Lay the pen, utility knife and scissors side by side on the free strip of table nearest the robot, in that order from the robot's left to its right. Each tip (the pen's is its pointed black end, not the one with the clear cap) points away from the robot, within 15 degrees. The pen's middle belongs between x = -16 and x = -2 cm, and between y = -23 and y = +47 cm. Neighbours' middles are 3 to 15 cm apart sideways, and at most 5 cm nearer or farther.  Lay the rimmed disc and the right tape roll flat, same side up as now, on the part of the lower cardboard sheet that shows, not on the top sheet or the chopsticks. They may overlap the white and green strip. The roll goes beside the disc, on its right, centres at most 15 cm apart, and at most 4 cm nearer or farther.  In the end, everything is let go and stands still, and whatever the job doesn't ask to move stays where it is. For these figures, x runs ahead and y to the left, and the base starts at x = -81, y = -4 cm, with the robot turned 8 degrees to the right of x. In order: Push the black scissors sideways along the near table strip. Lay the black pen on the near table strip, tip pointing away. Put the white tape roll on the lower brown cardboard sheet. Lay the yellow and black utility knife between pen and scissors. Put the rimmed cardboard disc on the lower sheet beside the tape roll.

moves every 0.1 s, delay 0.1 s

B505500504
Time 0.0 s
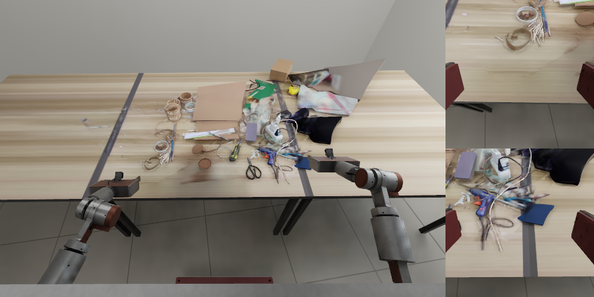C550 R606687395500565576600501500084e610652256 L395700376499566575600499502084e392655237 E500550

R495497502 B510500509
R495496502 B515499513
R497498501 B518499515
R497498501 B520499517
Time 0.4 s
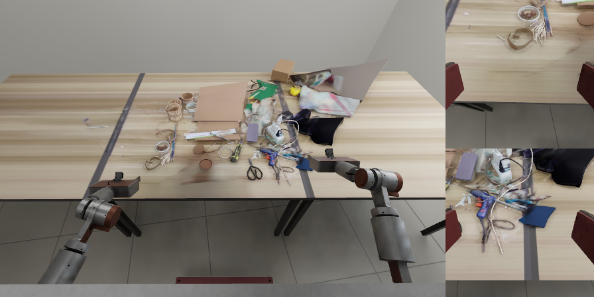C550 R606687395500565576600501500084e611652256 L395701376499566575600499502084e392655237 E500550

R497498501 B520499518
R498499501 B520498519
B520498519
B520498519
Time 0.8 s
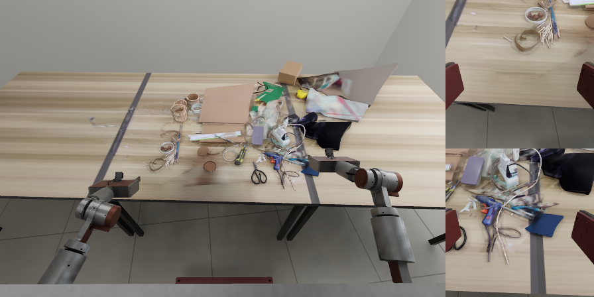C550 R605686394499565576600501500084e611650256 L394699374498566575600499503084e392653235 E500550

B520498518
B520498518
B520498518
B520498519
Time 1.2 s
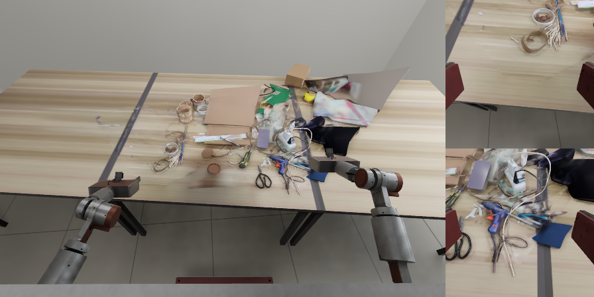C551 R606691389500565576600501500084e611656250 L395705369499566575600499502084e393659231 E500550

B520498519
B520498519
B520498518
B520498518
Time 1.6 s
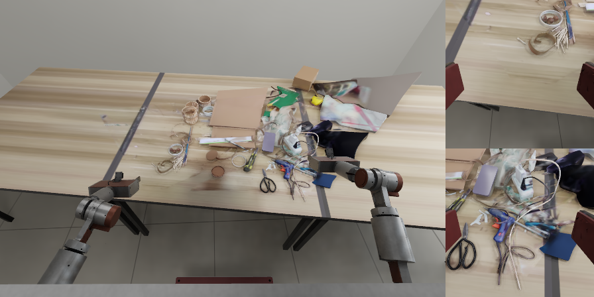C550 R606685395500565576600501500084e611650257 L395699375498566575600499503084e393653236 E500550

B520498518
B520499519
B520499519
B520499519
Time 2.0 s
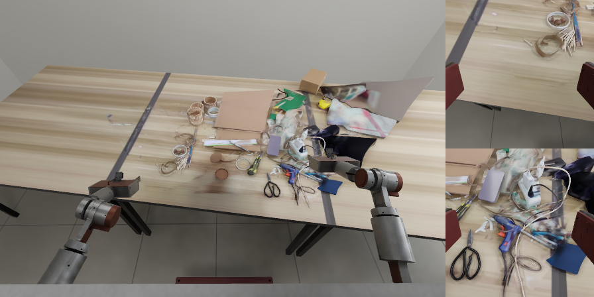C550 R605685400498565576600501502084e613649262 L395699376497566575600499504084e395652238 E500550

B520499519
B520500518
B520500518
B520500518
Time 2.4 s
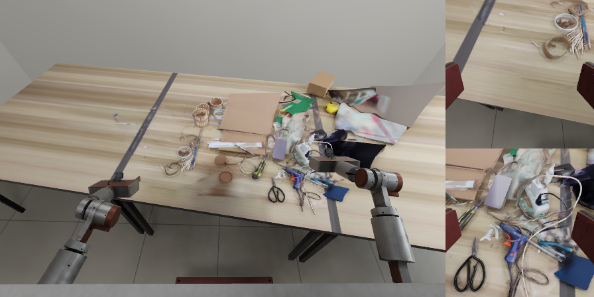C550 R603690395499565576600501500084e609654256 L392703374498566575600499503084e391657236 E500550

B520500518
B520500519
B520500519
B520500519
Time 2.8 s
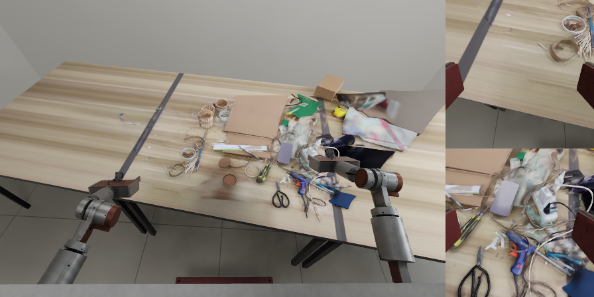C550 R602688395500565576600501500084e607653256 L391702375498566575600499502084e389656236 E500550

B520499519
B520499518
B520499518
B520500518
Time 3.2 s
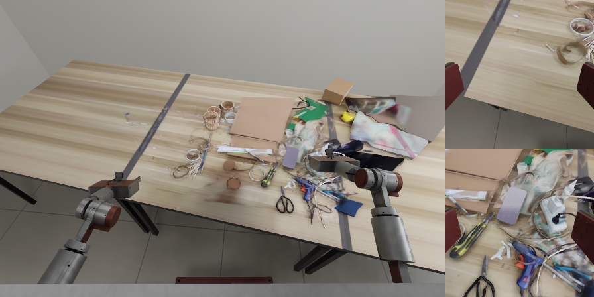C550 R605690394500565576600501500084e610655255 L394704375499566575600499502084e391658236 E500550

B520500518
B521500519
B521500519
B521499519
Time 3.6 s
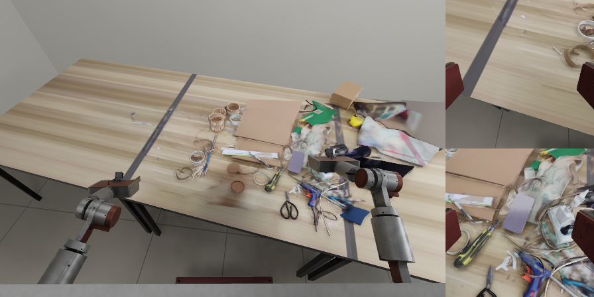C550 R608689398500565576600501500084e613653259 L397702379499566575600499502084e395656240 E500550

B520499519
B520499518
B520500518
B520500518
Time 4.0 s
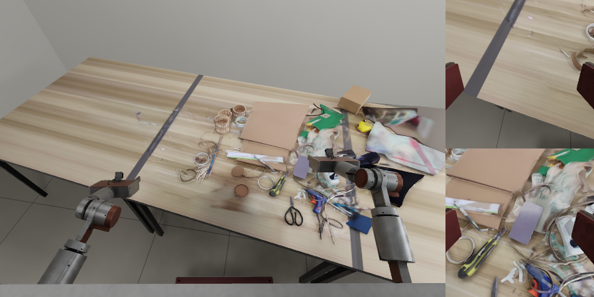C551 R603691392500565576600501500084e607655253 L391704372499566575600499502084e389658234 E500550

B520500519
B520500519
B520499519
B521499519
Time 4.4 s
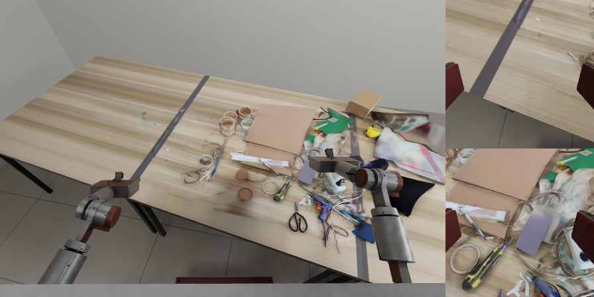C550 R606689394500565576600501500084e611654255 L395703375499566575600499502084e393657236 E500550

B521499518
B521500518
B521500518
B520500518
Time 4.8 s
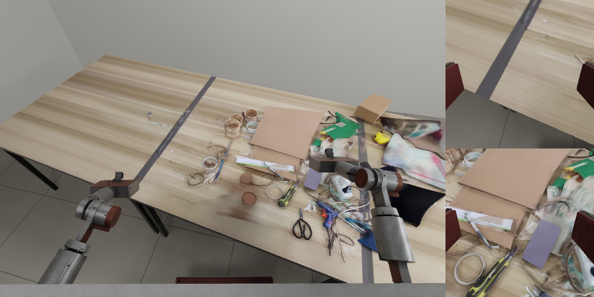C550 R605688390499565576600501501084e611653251 L394702369498566575600499503084e393656230 E500550

B520499519
B520499519
B520499519
B520499519
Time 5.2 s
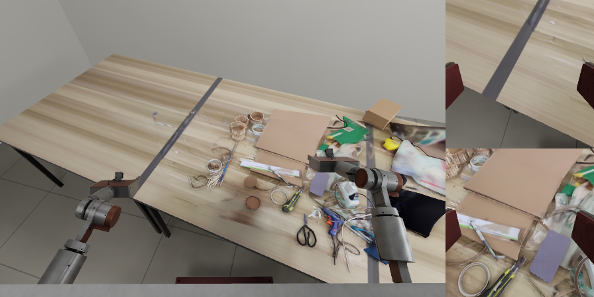C550 R605690397499565576600501501084e611655259 L394704376498566575600499503084e393658237 E500550

B520500518
B520500518
B521500518
B521499518
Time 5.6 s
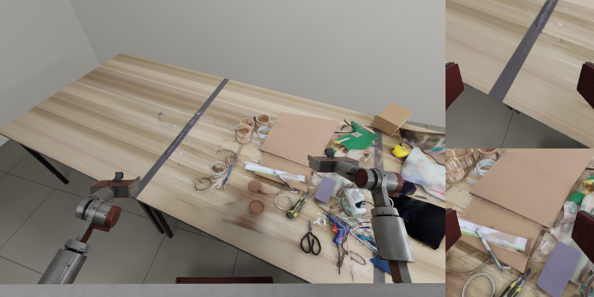C551 R602692394499565576600501501084e608656256 L391705373498566575600499503084e390659234 E500550

B521499519
B521499519
B520499519
B520499519
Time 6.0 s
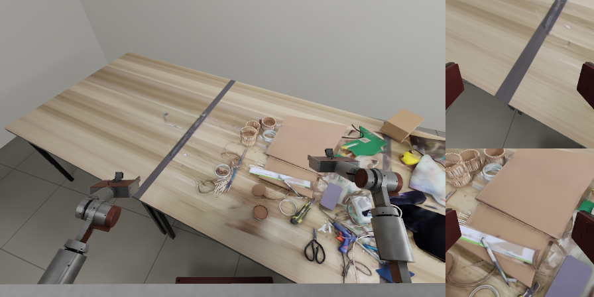C550 R603689396500565576600501500084e608653258 L392703377499566575600499502084e390656238 E500550

B520499518
B520500518
B520500518
B520500518
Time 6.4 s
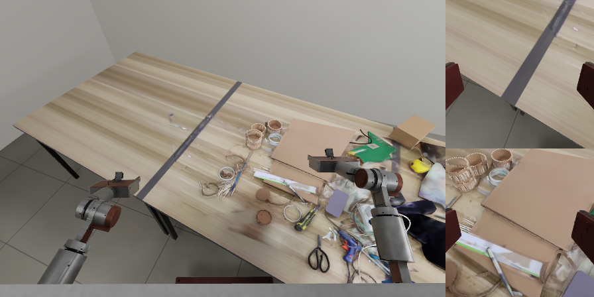C550 R609684395499565576600501500084e614648257 L398697375498566575600499503084e396651236 E500550

B521499519
B521499519
B521499519
B521499519
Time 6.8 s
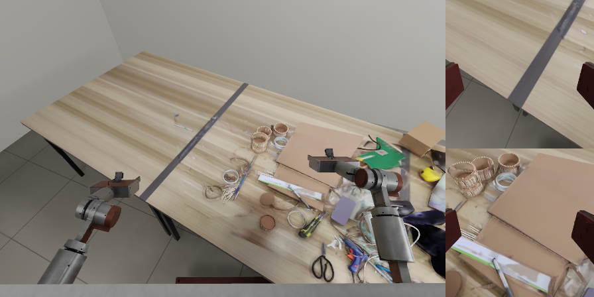C550 R605689395500565576600501500084e609653256 L393702376499566575600499502084e390656237 E500550

B520499518
B520499518
B520499519
B520499518
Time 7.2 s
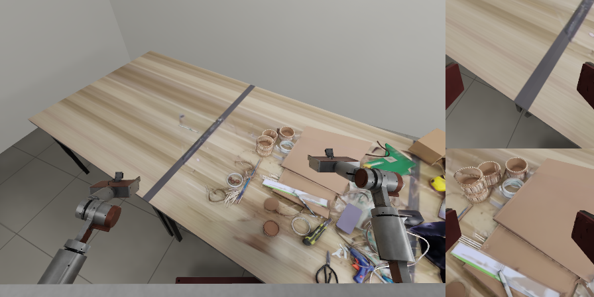C550 R606689398499565576600501500084e612653260 L395702378498566575600499503084e394656239 E500550

B520499519
B521499519
B521499519
B521499519
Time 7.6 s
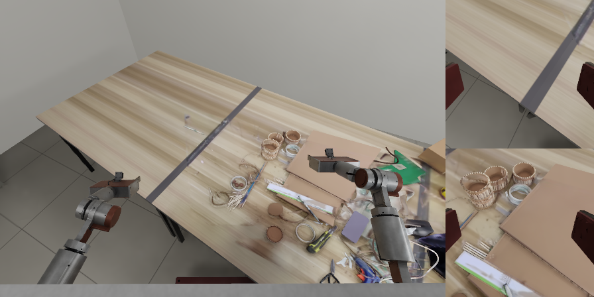C550 R606687397500565576600501500084e610651259 L395700379499566575600499502084e392654240 E500550

B521499518
B520499518
B520499518
B520499518
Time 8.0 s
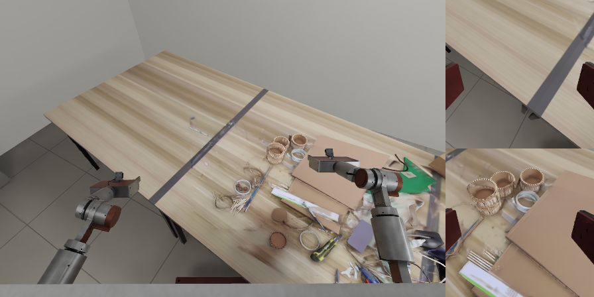C550 R608691395499565576600501500084e614655257 L397704375498566575600499503084e395658236 E500550

B520499519
B520499519
B521499519
B521499518
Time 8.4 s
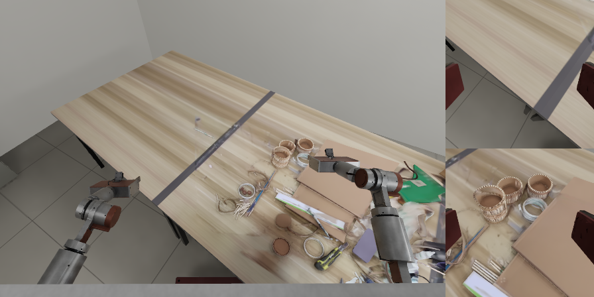C550 R607688397499565576600501501084e613652258 L396701375498566575600499503084e395655237 E500550

B516500514
B511500509
B506500505
hold
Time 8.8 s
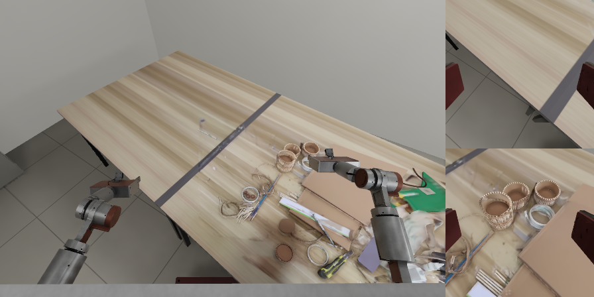C550 R607687396500565576600501499084e612651257 L396700378499566575600499502084e393654239 E500550

hold
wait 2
R500505495499500501500e502501496
R503518479496502502500e508502485
R506536457492504503500e517504470
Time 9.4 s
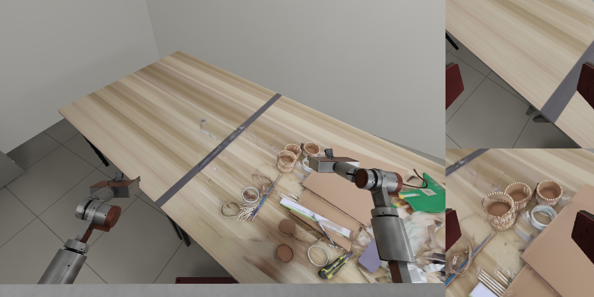C550 R607688394500566575600502499084e613651255 L396700378499566575600499502084e393654239 E500550

R508552435488505504500e524503457
R509562415484506506500e530500446
R509566396481507506500e535494438
R509565381479508505500e538487433
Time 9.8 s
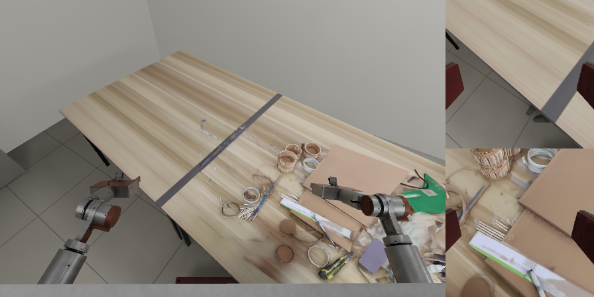C550 R610710364500579561599509488084e623651236 L396700378499566575600499502084e393654239 E500550

R508560368477509505500e539480431
R508551360476509504500e538473433
R508540359477509503500e537467438
R507527366478509502500e534464447
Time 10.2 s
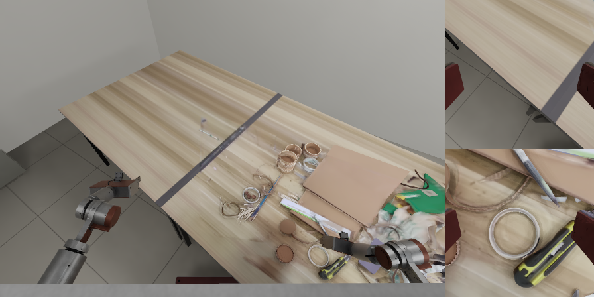C550 R613731316500593536596511473084e637644212 L396700378499566575600499502084e393654239 E500550

R507516374479508501500e530464455
R507507396482507500500e524468466
R505502420486505500500e518474476
R503499453492503500500e511484486
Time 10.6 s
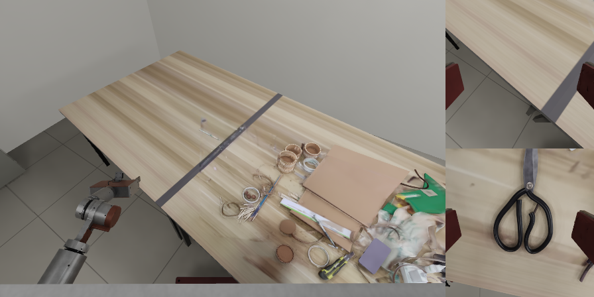C550 R615739263500600507591503458084e649629192 L396700378499566575600499502084e393654239 E500550

R502499482e504493494
R501500497
hold
hold
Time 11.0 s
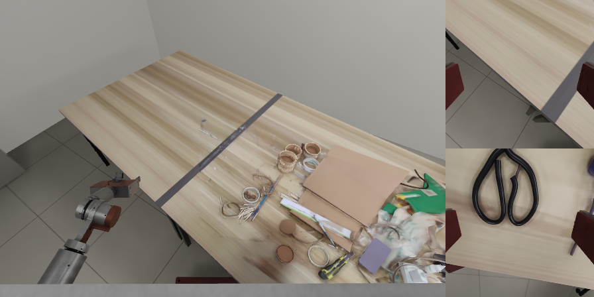C550 R615738251500600499589500455084e652625189 L396700378499566575600499502084e393654239 E500550

hold
R500506500500500500486
R500511500500501500486
R500513500500501500494
R500512500
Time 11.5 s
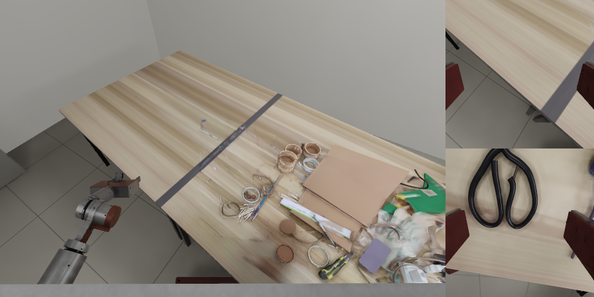C550 R616741251500600499589499455072e651626189 L396700378499566575600499502084e393654239 E500550

R500512500
R500512501501501500500
R500512501
R500513500
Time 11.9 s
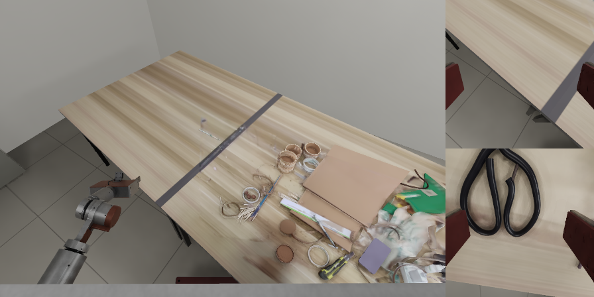C550 R616746251500600500589500454071e649628190 L396700378499566575600499502084e393654239 E500550

R500513501
R500513501
R499512501
R499512500
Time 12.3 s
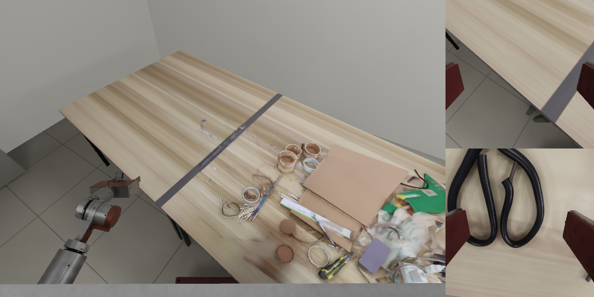C550 R616751251500600500589500454071e647630191 L396700378499566575600499502084e393654239 E500550

R500511500
R500510501
R500508501
R500506500
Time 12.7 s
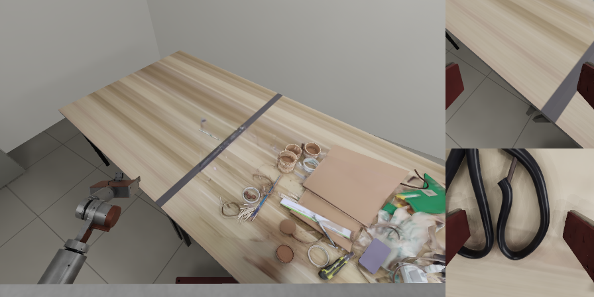C550 R616756251500600500589500454071e646632192 L396700378499566575600499502084e393654239 E500550

R500504500
R500503500
R500502501500501500460
R500501500500501500460
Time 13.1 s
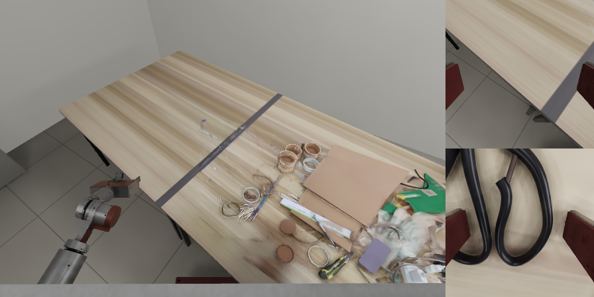C550 R616757251500600500589500454061e645632192 L396700378499566575600499502084e393654239 E500550

R500500500500500500460
R500500500500500500460
R501500500500500500460
R500501500
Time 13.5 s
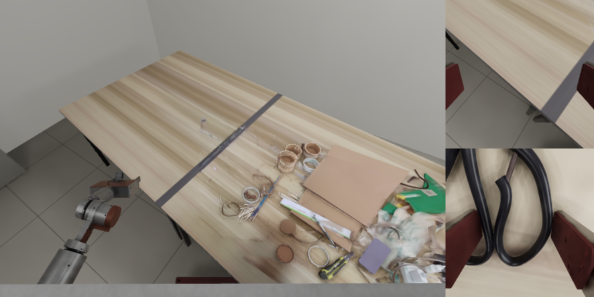C550 R616757251500600500588500453052e645632192 L396700378499566575600499502084e393654239 E500550

R500496500
R500490500
R493478498500502500490
R487469495500504499490
R492481496
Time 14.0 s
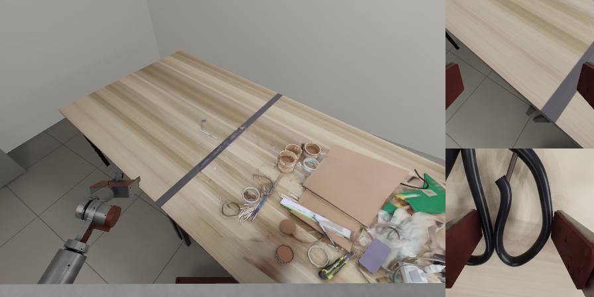C550 R613751251500600500587500451052e646631191 L396700378499566575600499502084e393654239 E500550

R498495498
hold
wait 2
R497506498500502501490e502502503
R490515495500507501490e502505509
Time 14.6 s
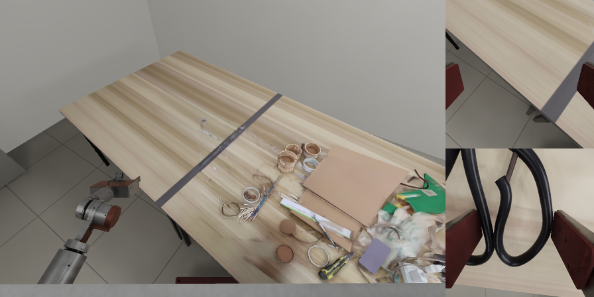C550 R612748251501600500587499450052e645630189 L396700378499566575600499502084e393654239 E500550

R488516493499508500490e501506509
R494508498500504500490e500504505
R499502500
hold
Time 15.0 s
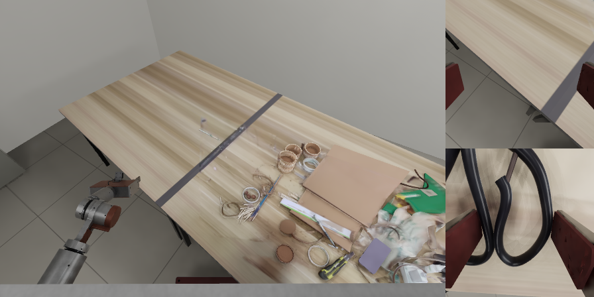C550 R608752248500600500582500443052e646631191 L396700378499566575600499502084e393654239 E500550

hold
hold
R500503500
R500506500
R499507501
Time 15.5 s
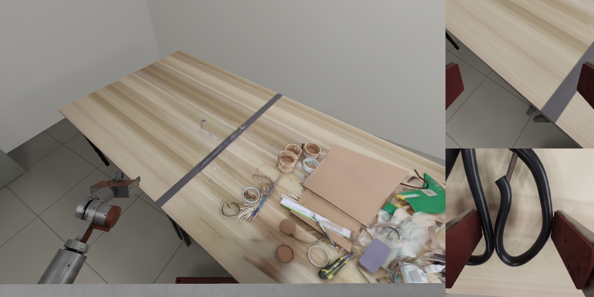C550 R609753248500600500582500442052e646631191 L396700378499566575600499502084e393654239 E500550

R499508501
R500507501
R500505501
R500502501500499500514
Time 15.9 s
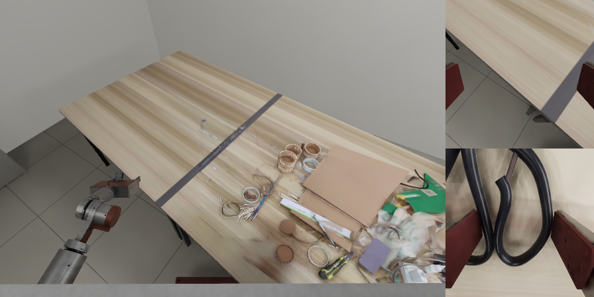C550 R609756248500600500582500442052e645632192 L396700378499566575600499502084e393654239 E500550

R500500500500499500514
R500500500500500500509
hold
hold
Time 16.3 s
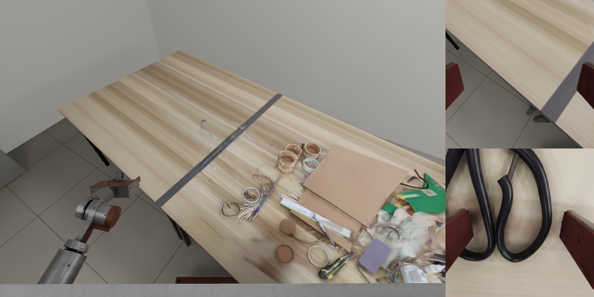C550 R609756248500600500582500443066e645633192 L396700378499566575600499502084e393654239 E500550

hold
R500490500
R500480500
R501472508500508500460
R503467514500516499460
R502481509500510500478
